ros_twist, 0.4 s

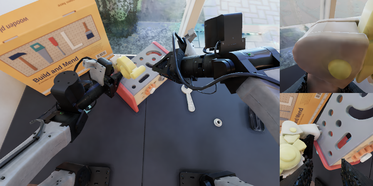R 338 -33 237, 28 75 -60, 3 -64 -77, 36. L 362 109 186, 80 -56 -23, -56 -82 5, 37. Camera 97 5 614, 39 5 -92, 5 -100 -3

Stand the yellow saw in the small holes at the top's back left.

right_twist: {linear: {x: 0.000, y: 0.000, z: 0.000}, angular: {x: 0.00, y: 0.00, z: 0.00}}
right_gripper: {position: 0.036}
left_twist: {linear: {x: 0.002, y: 0.001, z: -0.014}, angular: {x: 0.00, y: 0.00, z: 0.00}}
left_gripper: {position: 0.000}
